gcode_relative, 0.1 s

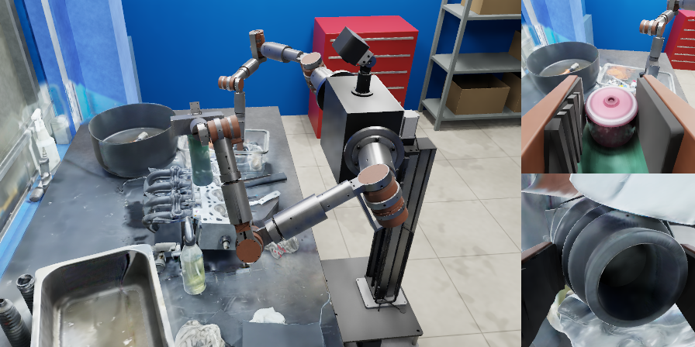R 342 -393 82, 2 18 -98, -9 -98 -18, 58. L 500 105 491, 11 -94 -32, -99 -12 1, 26. Camera 426 1314 1107, -8 -82 -56, -99 10 0

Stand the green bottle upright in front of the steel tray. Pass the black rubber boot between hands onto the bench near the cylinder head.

T1 G91 G1 X0.0 Y0.0 Z0.0 A0.0 B0.0 C0.0 S17.7
T2 G91 G1 X5.2 Y27.8 Z2.6 A-0.1 B-0.1 C-0.5 S0.0
